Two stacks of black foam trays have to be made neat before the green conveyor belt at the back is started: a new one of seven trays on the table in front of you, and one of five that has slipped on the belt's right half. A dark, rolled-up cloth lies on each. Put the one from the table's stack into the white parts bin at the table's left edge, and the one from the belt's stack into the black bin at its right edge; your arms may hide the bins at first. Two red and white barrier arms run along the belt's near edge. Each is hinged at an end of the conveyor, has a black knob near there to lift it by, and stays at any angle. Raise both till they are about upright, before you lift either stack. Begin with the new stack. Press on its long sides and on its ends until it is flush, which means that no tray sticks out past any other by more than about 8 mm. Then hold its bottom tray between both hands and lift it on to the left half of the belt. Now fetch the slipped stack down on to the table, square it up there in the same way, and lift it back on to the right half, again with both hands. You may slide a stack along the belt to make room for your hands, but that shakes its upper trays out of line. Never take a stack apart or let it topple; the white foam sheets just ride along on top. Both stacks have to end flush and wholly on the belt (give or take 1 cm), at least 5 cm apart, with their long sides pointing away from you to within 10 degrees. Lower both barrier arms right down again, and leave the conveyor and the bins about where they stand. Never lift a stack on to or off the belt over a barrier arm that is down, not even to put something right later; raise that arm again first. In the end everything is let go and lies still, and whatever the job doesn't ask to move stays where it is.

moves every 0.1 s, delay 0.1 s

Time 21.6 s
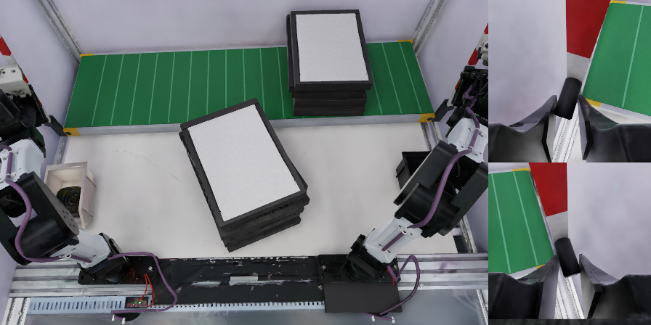C563 R636684402533529590594486469023 L349685395463533587593514534022

R532488487502510497490 L467489495503491504490
R517492491501507500490 L482494498502494501490
R506496494501503502490 L493498501502498499490
R500498496500501503490 L498500503501500498490
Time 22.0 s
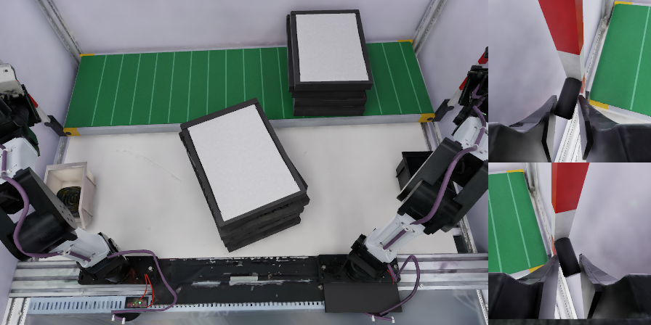C563 R639684402534529590594486469023 L346684395463533587593515534022

R495500498500499505490 L504502505501502496490
R496500498500499505490 L503502504501502496490
R496500498500500504490 L502502504501501497490
R497500497500500504490 L501502503501501497490
R498500497500500504490 L502502504501501497490
R499500496500500504490 L501502503501501497490
R498500497500500504490 L501502503501501497490
R497500497500500504490 L501502503501501497490
R497500498500500503490 L502502504501501497490
R498500498 L502502504501501497490
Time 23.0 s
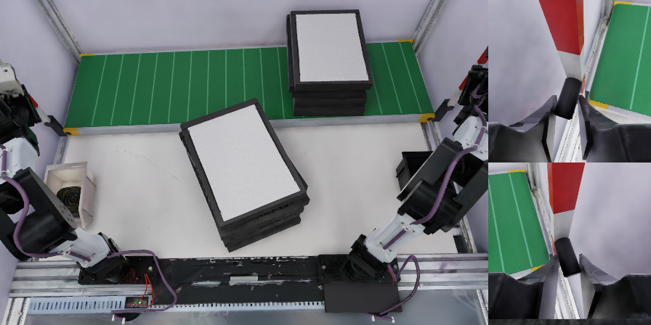C563 R639684402533530590594488469023 L346684395463533587593514534022

R498500498 L501502503
R498500498 L500502503
R499500498 L500502503
R499500498 L500502502
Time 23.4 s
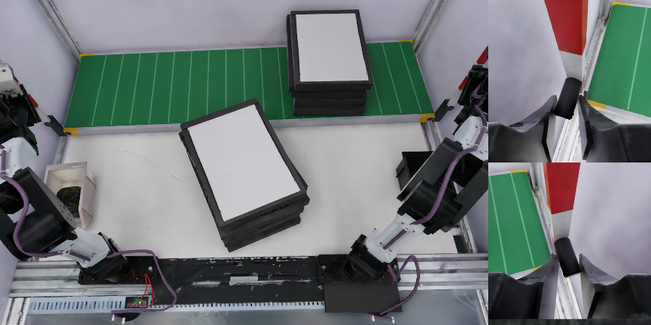C563 R639684402532530590595489469023 L346684395464534587593512534022

R499500498 L500502502
L500502502
L500502502
L499502502
L499502501
L500502501
L500502501
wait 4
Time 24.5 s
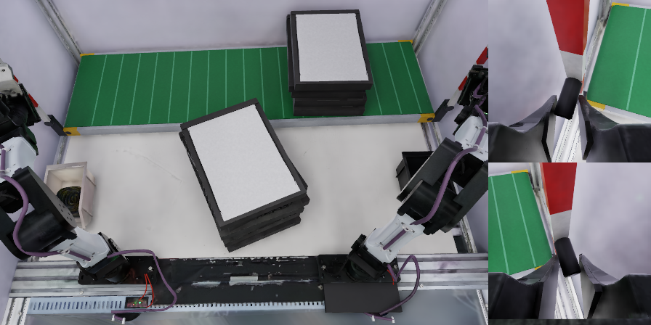C563 R638684402532530590595490469023 L346684396464533587593511534022

hold
hold
hold
hold
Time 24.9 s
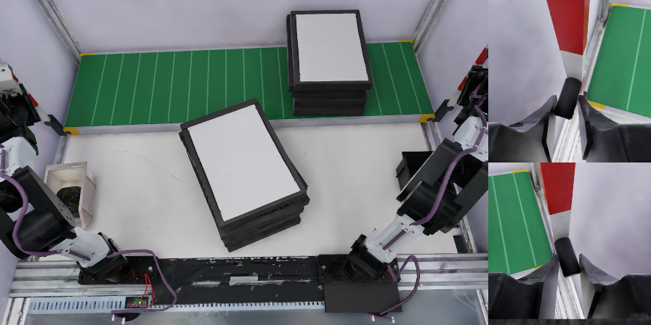C563 R638684402532530590595491469023 L346684396464533587593511534022

hold
R501500500500500499508 L500502499499500500509
L499502499499500500514
R499500500500499499519 L500502499499500500520
R497501500500499499519 L501503498498501501517
R493500488500497500516 L505502483497501501507
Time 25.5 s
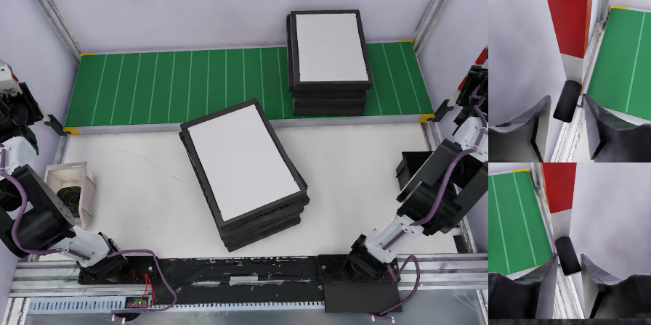C563 R637684401532530590595490470033 L345684397464532588593510534039

R490501477500496501500 L509501469497501500500
R478507473500494502500 L519505462
R466510477500490503500 L527509459498499499500
R449517490501485504496 L536518467497499497495
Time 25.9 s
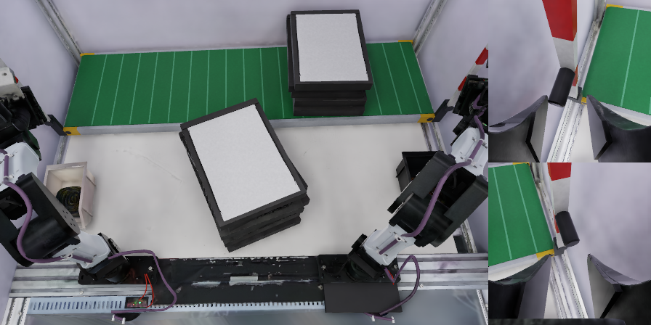C563 R634684392532531590595490470042 L349683392466531589594510533043

R440523499500482505500 L543528475496499496495
R430529507500479506493 L548534484495500495493
R424528514501476505500 L549534487496499495500
R422526516503475505494 L546531487497498496494
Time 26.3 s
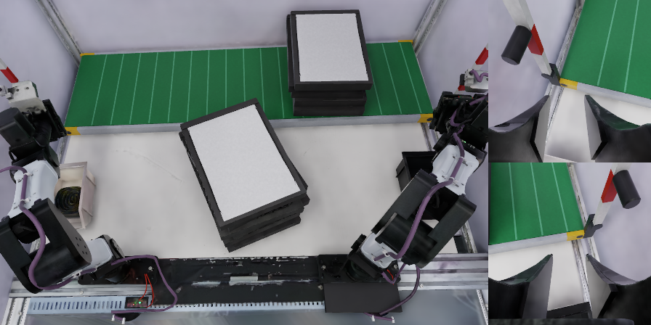C563 R616691388518535592598495483037 L364690387470533589595506530037

R423523516504476505500 L545530487498498496500
R423521516504476505493 L545529487499499497494
R423519517504476505495 L546528487500499497500
R422518515504475506493 L547529486500500496494
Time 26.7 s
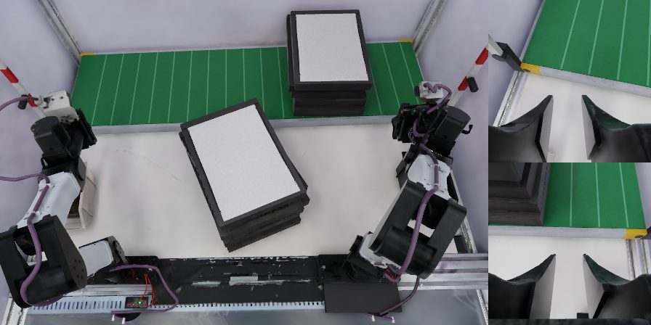C563 R592701389495536593600500506030 L382698386477536591597501524030

R422518514503475507500 L547529486500500496500
R422520510503476507500 L544528485500500496500
R421522507502476507500 L543528485499500496500
R420526503500476508500 L541526484499500495500
